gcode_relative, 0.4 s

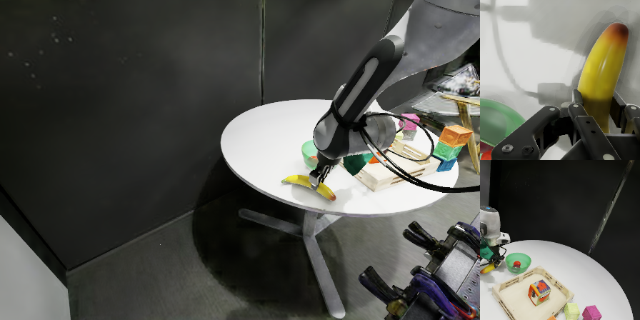R 552 -18 26, 16 1 -99, -15 99 -2, 33. Camera 198 525 542, 69 -46 -56, -57 -82 -4

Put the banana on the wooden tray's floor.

G91 G1 X-0.6 Y0.0 Z52.0 A-0.1 B0.3 C0.0 S15.8
